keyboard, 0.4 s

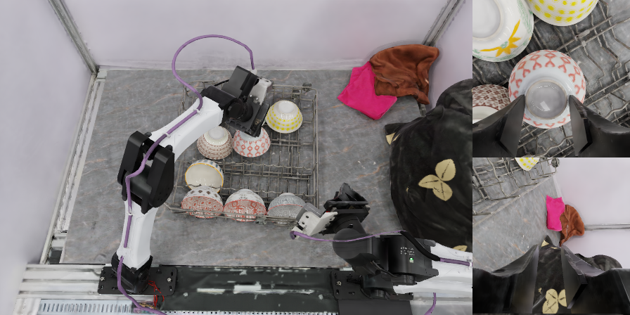R 234 759 317, -23 26 94, 28 -91 32, 29. L 28 865 567, 41 83 38, 80 -13 -58, 50. Camera 978, -2 88 48, 100 2 0

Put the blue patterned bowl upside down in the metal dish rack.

R> a4 w1 x1 L> f14 x36
